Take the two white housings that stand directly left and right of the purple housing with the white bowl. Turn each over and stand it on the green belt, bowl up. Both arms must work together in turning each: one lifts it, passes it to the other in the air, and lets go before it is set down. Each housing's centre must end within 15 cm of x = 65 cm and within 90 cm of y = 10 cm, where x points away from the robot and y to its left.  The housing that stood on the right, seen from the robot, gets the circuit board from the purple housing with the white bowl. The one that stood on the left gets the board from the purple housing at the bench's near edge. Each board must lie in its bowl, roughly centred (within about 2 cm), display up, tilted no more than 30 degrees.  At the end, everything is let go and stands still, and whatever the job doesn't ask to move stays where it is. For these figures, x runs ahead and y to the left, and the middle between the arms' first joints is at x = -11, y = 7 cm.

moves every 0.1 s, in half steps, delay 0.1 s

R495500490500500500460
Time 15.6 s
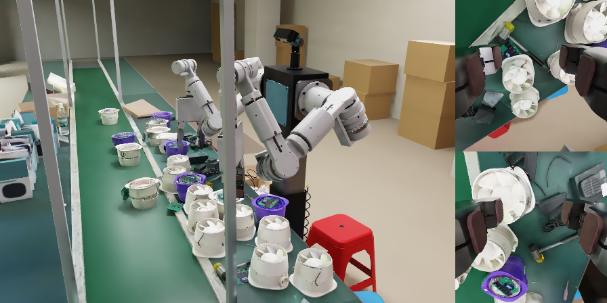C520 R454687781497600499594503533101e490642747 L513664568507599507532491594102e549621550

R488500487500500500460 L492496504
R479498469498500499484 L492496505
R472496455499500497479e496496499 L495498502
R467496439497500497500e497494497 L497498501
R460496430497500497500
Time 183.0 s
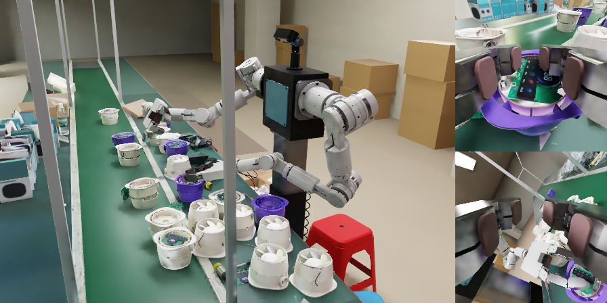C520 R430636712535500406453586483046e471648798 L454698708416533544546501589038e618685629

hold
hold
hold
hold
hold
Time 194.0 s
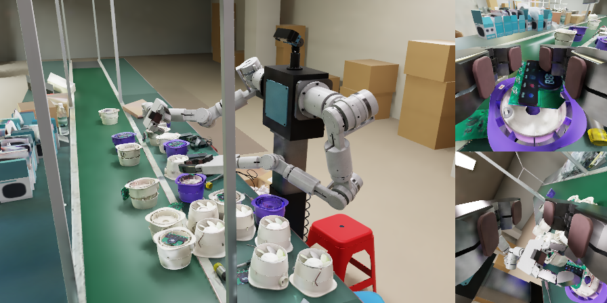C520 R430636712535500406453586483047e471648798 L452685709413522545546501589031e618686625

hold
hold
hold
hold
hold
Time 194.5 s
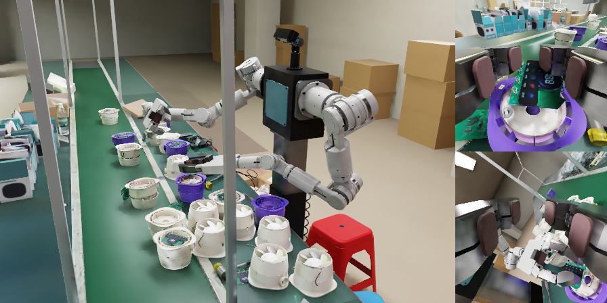C520 R430636712535500406453586483047e471648798 L452685709413522545546501589031e618686625

hold
hold
hold
hold
hold
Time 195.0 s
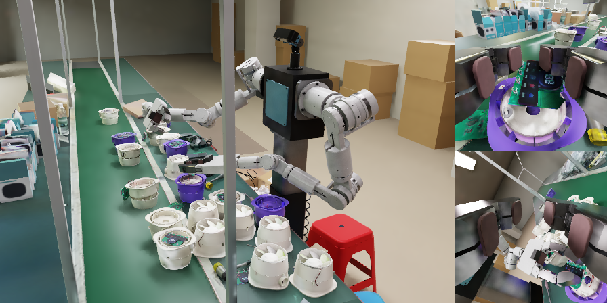C520 R430636712535500406453586483043e471648798 L452685709413522545546501589031e618686625

hold
hold
hold
hold
hold
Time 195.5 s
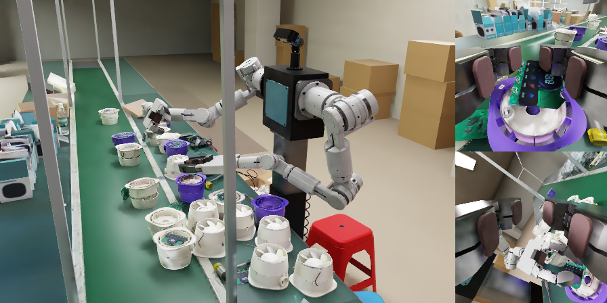C520 R430636712535500406453586483049e471648798 L452685709413522545546501589031e618686625

hold
hold
L494500493
L487500489
L474500478500504500500
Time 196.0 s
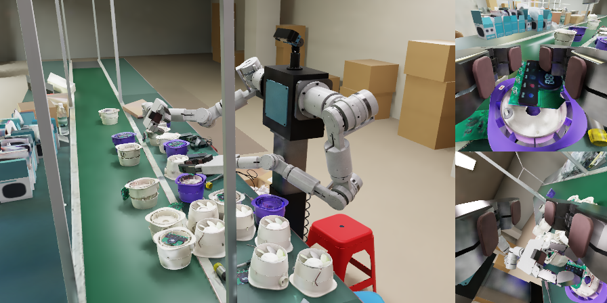C520 R430636712535500406453586483048e471648798 L451685709414522545547502588031e615686622

L465498468e444506437
L452496450496504499500
L446498444496506499500
L440498427496506499500e427486403
L437498411496506499500e427474392
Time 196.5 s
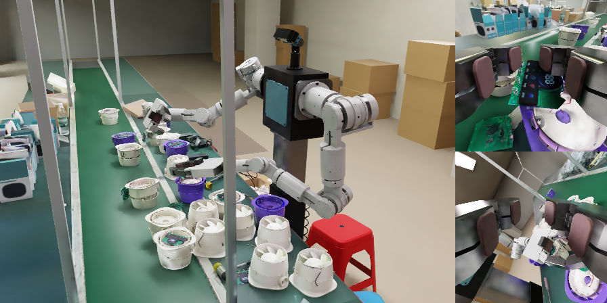C520 R430636712535500406453586483044e471648798 L439686696417525549551501586031e600685601

L445498401496506499500
L453500397496506500500
L465502393496506500500
L473504390496504499500
L482504387496504499500
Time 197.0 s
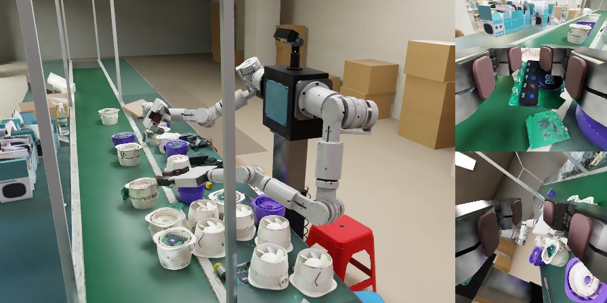C520 R430636712535500406453586483045e471648798 L428686670420527554556502583031e588672570

L490506388497506497500
L502508386494506498500
L508508386494504498500e509404395
L516506393496504499500e513400407
L519500396496504499500
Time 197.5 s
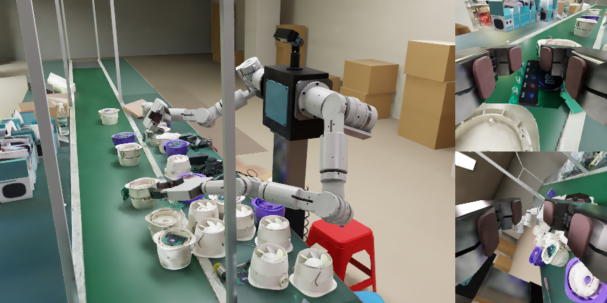C520 R430636712535500406453586483047e471648798 L429687644423529556559502580031e587652543

L522506412
L520508429496502499500
L515510442e508442467
L509506459498502499500
L506510479
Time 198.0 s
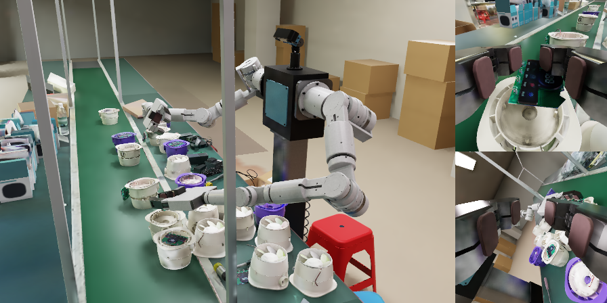C520 R430636712535500406453586483048e471648798 L433688625424531557561503579031e589631529

L503512491
L501506496
hold
hold
hold
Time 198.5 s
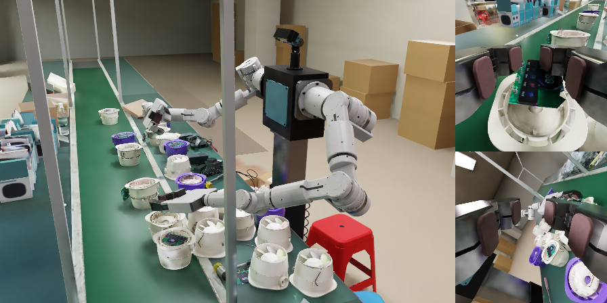C520 R430636712535500406453586483046e471648798 L433689622424531558561503579031e590630528

hold
hold
hold
hold
hold
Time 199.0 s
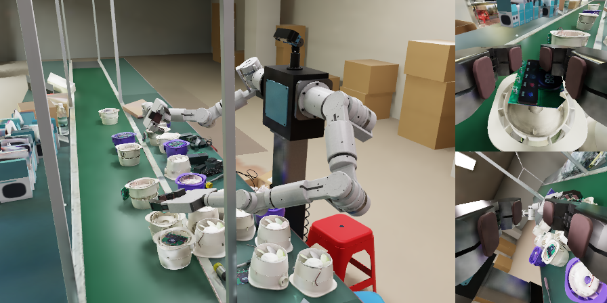C520 R430636712535500406453586483045e471648798 L433689622424531558561503579031e590630528

hold
hold
hold
hold
hold
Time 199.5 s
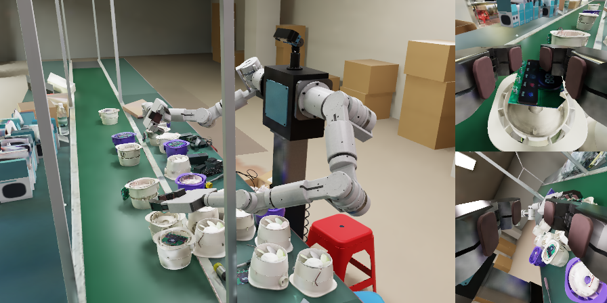C520 R430636712535500406453586483049e471648798 L433689622424531558561503579031e590630528

hold
hold
hold
hold
hold
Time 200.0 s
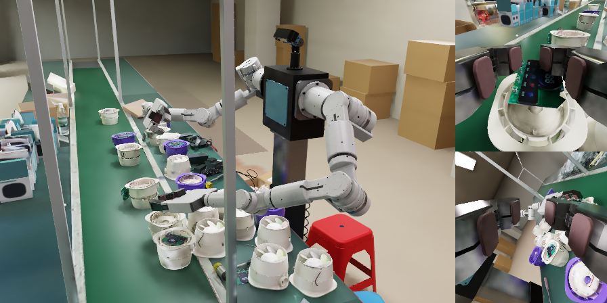C520 R430636712535500406453586483048e471648798 L433689622424531558561503579031e590630528

hold
R502500501500500500505
hold
L503506499
L503510497
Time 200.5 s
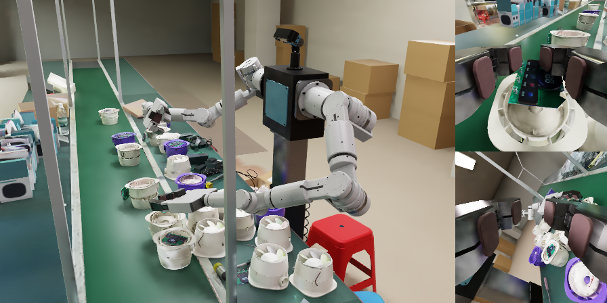C520 R430636712534500406452586483045e471648798 L434689622424531558561503579031e590630528

L506522496
L508530495
L508530496
L503526499e508530512
L500516500e508528512
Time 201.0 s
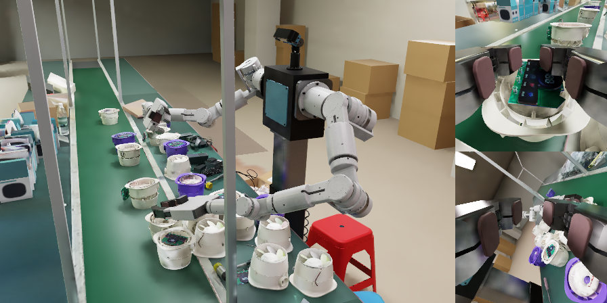C520 R430636712534500406452586483045e471648798 L436696621425532558562503579031e591633529

L501512498
L500504500
hold
hold
hold
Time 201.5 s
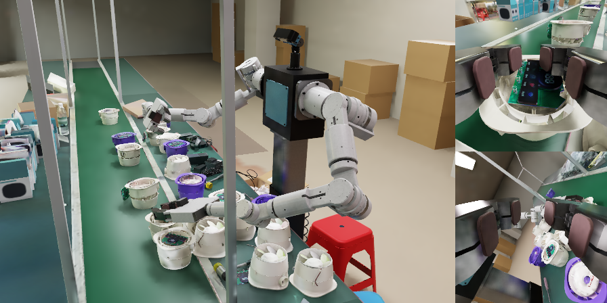C520 R430636712534500406452586483049e471648798 L436698621425532558562503579031e592636530

hold
hold
hold
hold
hold
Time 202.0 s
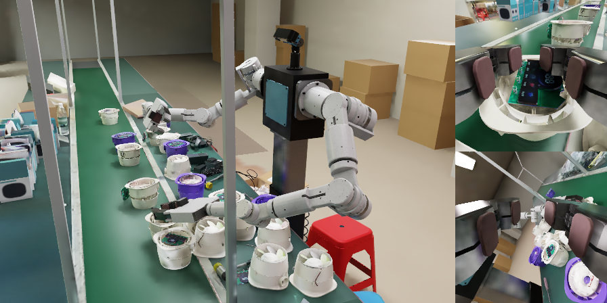C520 R430636712534500406452586483047e471648798 L436698621425532558562503579031e592636530

hold
hold
hold
hold
hold
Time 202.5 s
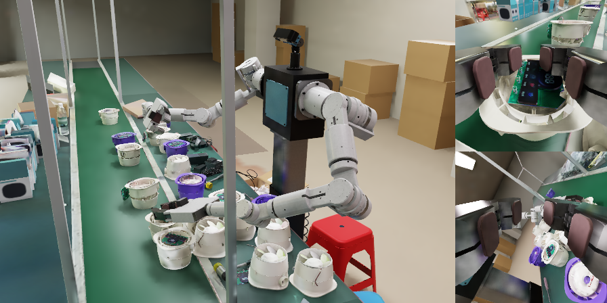C520 R430636712534500406452586483044e471648798 L436698621425532558562503579031e592636530

R500500500500500500505
hold
hold
L502502501
L500504500
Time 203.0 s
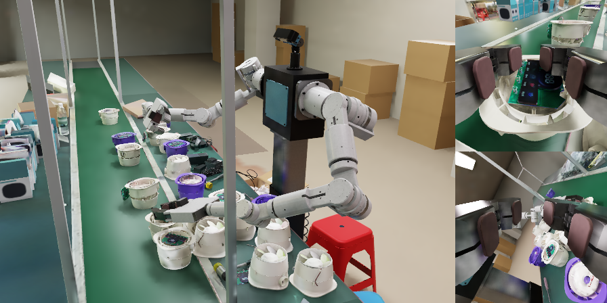C520 R430636712534500406452586483049e471648798 L436698621425532558562503579031e592636530

L500506500
L500504500
L500504500
L500504500
L500506500e505516508
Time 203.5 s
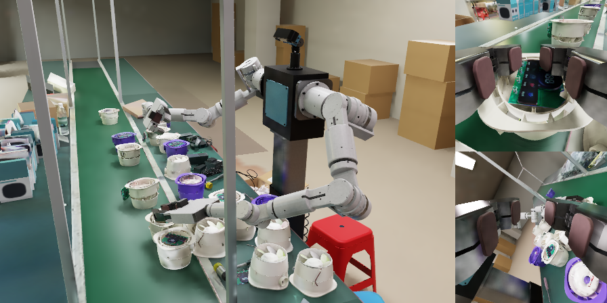C520 R430636712534500406452586483048e471648798 L436699621425532558562503579031e592637531

Le507518509
L500504500
L500504500
L500504500
L500504500
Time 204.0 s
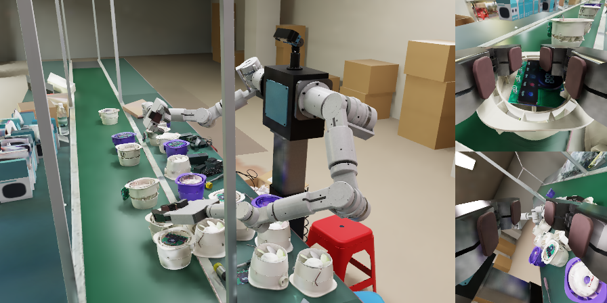C520 R430636712534500406452586483046e471648798 L436700621425532558562503579031e593639532

L500500500
L500500500
hold
hold
L500500500500500500512
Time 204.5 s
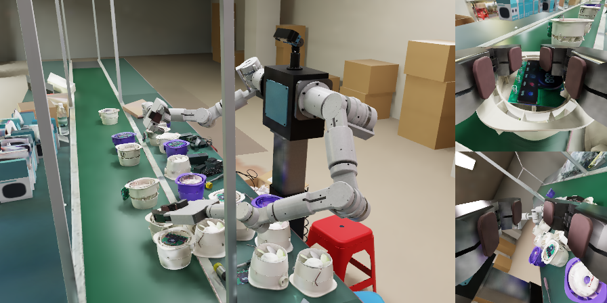C520 R430636712534500406452586483045e471648798 L436700621425532558562503579031e593640532

L500500500500500500512
hold
hold
hold
hold
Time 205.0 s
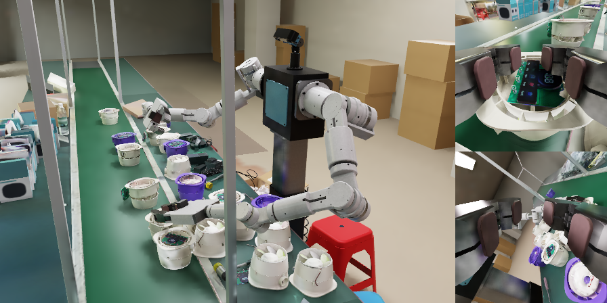C520 R430636712534500406452586483047e471648798 L436700621425532558562503579040e593640532

hold
hold
hold
hold
hold
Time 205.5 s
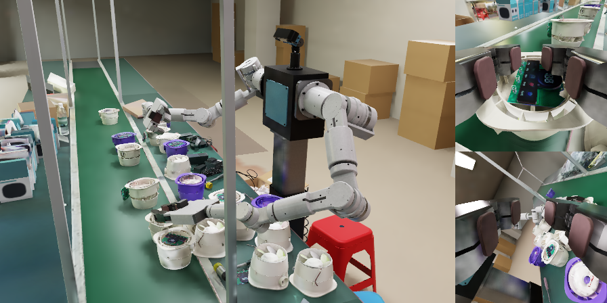C520 R430636712534500406452586483049e471648798 L436700621425532558562503579040e593640532

hold
hold
hold
hold
hold
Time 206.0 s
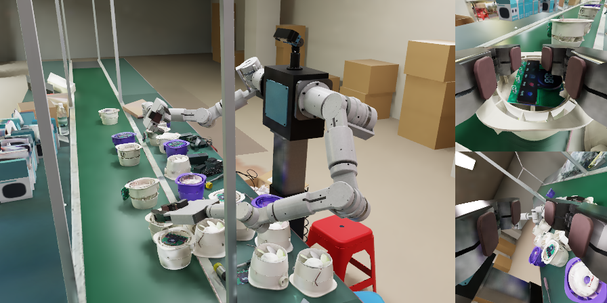C520 R430636712534500406452586483045e471648798 L436700621425532558562503579040e593640532

hold
hold
hold
hold
hold
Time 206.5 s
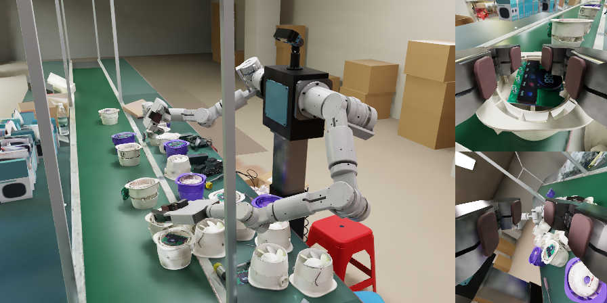C520 R430636712534500406452586483044e471648798 L436700621425532558562503579040e593640532

hold
hold
hold
hold
hold
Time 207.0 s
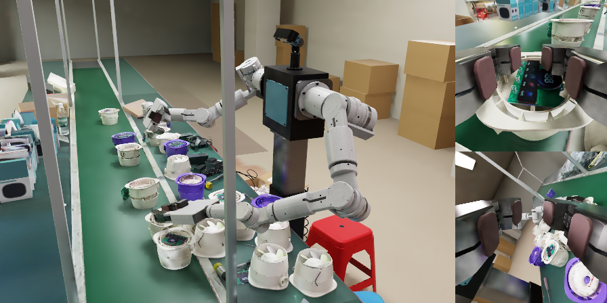C520 R430636712534500406452586483047e471648798 L436700621425532558562503579040e593640532

hold
hold
hold
hold
hold
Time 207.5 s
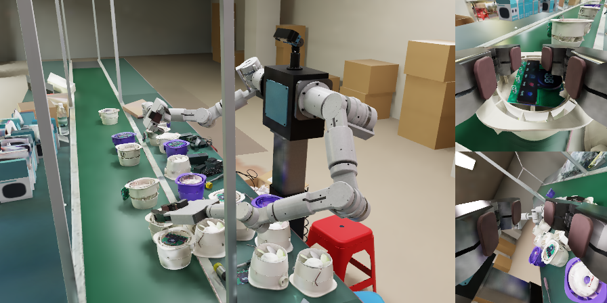C520 R430636712534500406452586483048e471648798 L436700621425532558562503579040e593640532

hold
hold
hold
hold
hold
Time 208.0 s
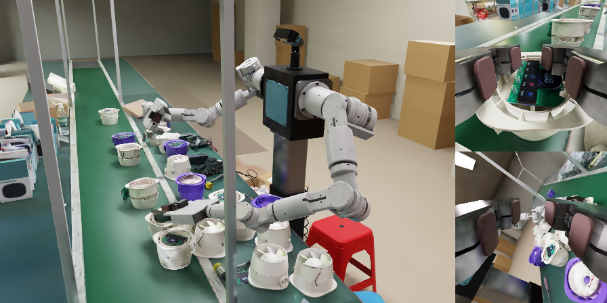C520 R430636712534500406452586483048e471648798 L436700621425532558562503579040e593640532

hold
hold
hold
hold
hold
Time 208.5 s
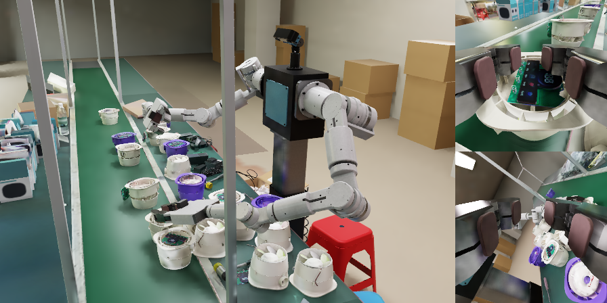C520 R430636712534500406452586483044e471648798 L436700621425532558562503579040e593640532

hold
hold
hold
hold
hold
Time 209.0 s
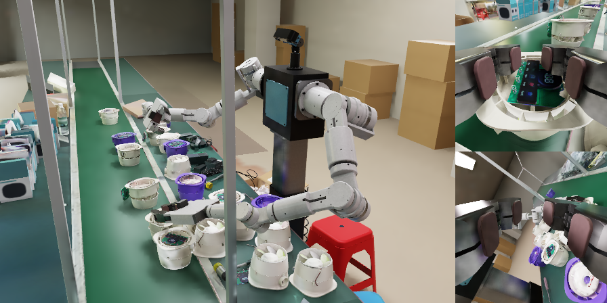C520 R430636712534500406452586483045e471648798 L436700621425532558562503579040e593640532

hold
hold
hold
hold
hold
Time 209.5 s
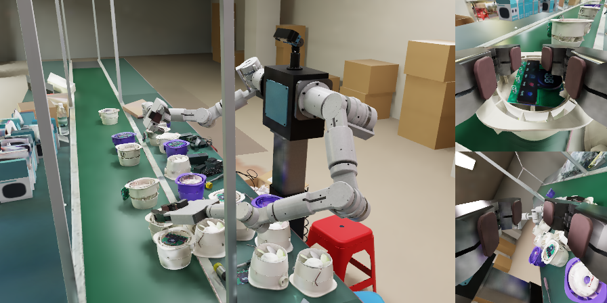C520 R430636712534500406452586483047e471648798 L436700621425532558562503579040e593640532

hold
hold
hold
hold
hold
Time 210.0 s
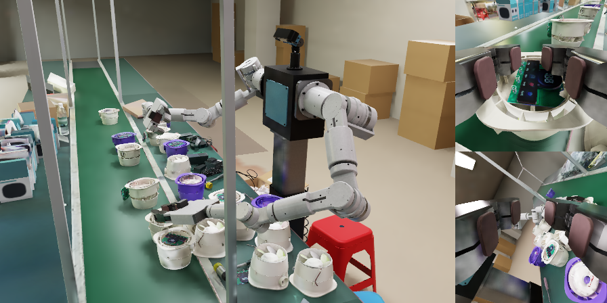C520 R430636712534500406452586483048e471648798 L436700621425532558562503579040e593640532

hold
hold
hold
hold
hold
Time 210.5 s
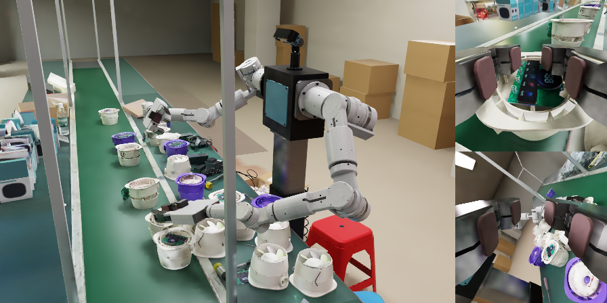C520 R430636712534500406452586483044e471648798 L436700621425532558562503579040e593640532

hold
hold
hold
hold
hold
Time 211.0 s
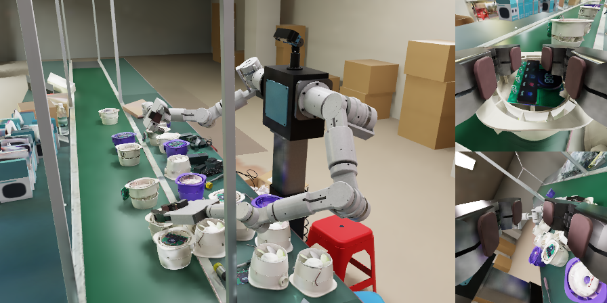C520 R430636712534500406452586483045e471648798 L436700621425532558562503579040e593640532

hold
hold
hold
hold
hold
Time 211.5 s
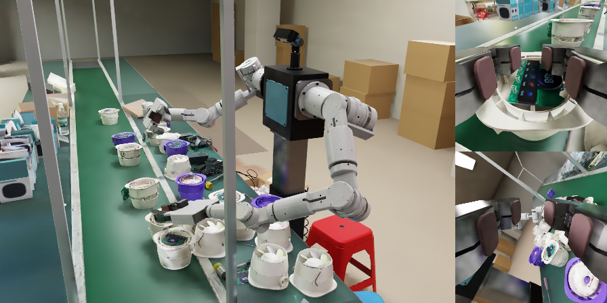C520 R430636712534500406452586483049e471648798 L436700621425532558562503579040e593640532

hold
hold
hold
hold
hold
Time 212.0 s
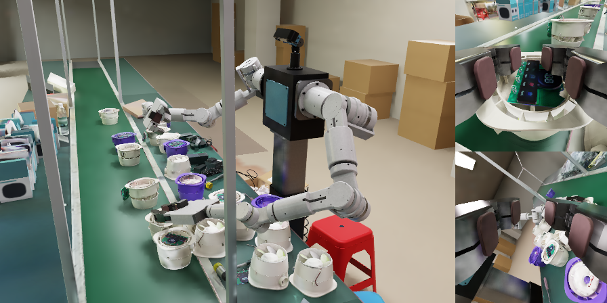C520 R430636712534500406452586483048e471648798 L436700621425532558562503579040e593640532

hold
R500500500500500500505
hold
hold
hold
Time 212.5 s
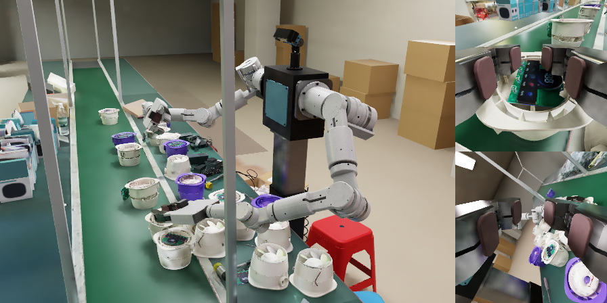C520 R430636712534500406452586483045e471648798 L436700621425532558562503579040e593640532

hold
hold
hold
hold
hold
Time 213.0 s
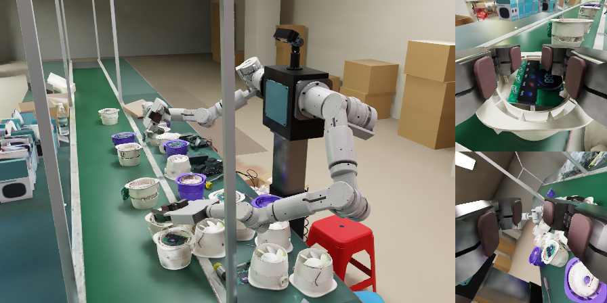C520 R430636712534500406452586483046e471648798 L436700621425532558562503579040e593640532

hold
hold
hold
hold
hold
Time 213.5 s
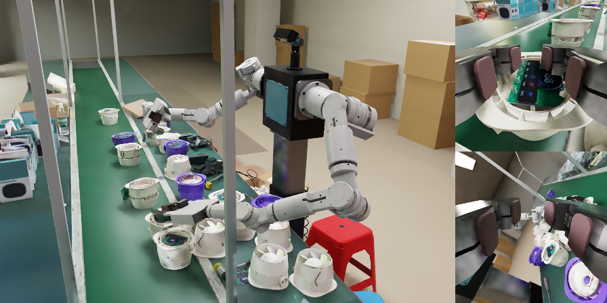C520 R430636712534500406452586483048e471648798 L436700621425532558562503579040e593640532

hold
hold
hold
hold
hold
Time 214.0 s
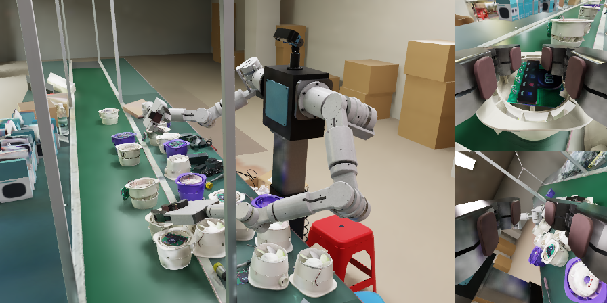C520 R430636712534500406452586483047e471648798 L436700621425532558562503579040e593640532

hold
R500500500500500500505
hold
hold
hold
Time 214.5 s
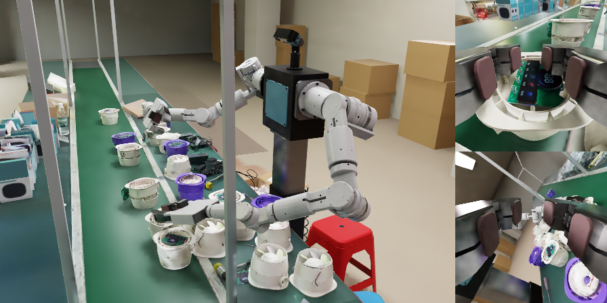C520 R430636712534500406452586483045e471648798 L436700621425532558562503579040e593640532

hold
hold
hold
hold
R500500500500500500505
